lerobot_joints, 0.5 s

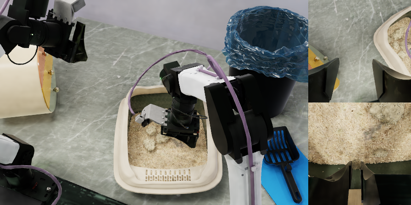R joints 43 112 80 -57 -3 -65, 270 -84 50, -3 5 -100, 95 31 -1, 16. L joints -9 57 67 -47 5 4, 274 248 275, 78 -21 -59, -25 -97 1, 60. Camera -368 -250 903, 63 27 -73, 38 -92 -2
{"right_j1.pos": 43.0, "right_j2.pos": 111.6, "right_j3.pos": 80.2, "right_j4.pos": -57.1, "right_j5.pos": -3.4, "right_j6.pos": -65.1, "right_grip.pos": 18, "left_j1.pos": -8.8, "left_j2.pos": 57.1, "left_j3.pos": 67.0, "left_j4.pos": -46.9, "left_j5.pos": 4.7, "left_j6.pos": 3.7, "left_grip.pos": 69}

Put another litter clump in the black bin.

{"right_j1.pos": 36.4, "right_j2.pos": 101.4, "right_j3.pos": 110.1, "right_j4.pos": -77.2, "right_j5.pos": -7.3, "right_j6.pos": -41.0, "right_grip.pos": 1, "left_j1.pos": -8.8, "left_j2.pos": 57.1, "left_j3.pos": 67.0, "left_j4.pos": -46.9, "left_j5.pos": 4.7, "left_j6.pos": 3.7, "left_grip.pos": 69}
